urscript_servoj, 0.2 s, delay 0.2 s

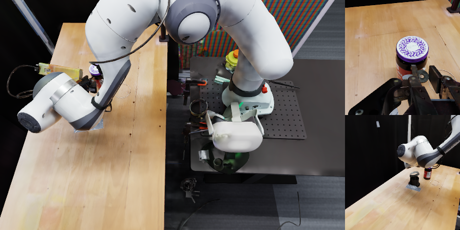R joints 13 42 11 -88 -54 90 -39, 616 35 163, -8 -83 -55, -99 11 -2, 19. Camera 248 536 884, 3 -45 -89, -100 -8 0
servoj([0.2270, 0.7275, 0.1965, -1.5308, -0.9412, 1.5692, -0.6776])
rq_move(197)

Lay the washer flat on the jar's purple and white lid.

servoj([0.2133, 0.7339, 0.1881, -1.4967, -0.9438, 1.5526, -0.7348])
rq_move(255)
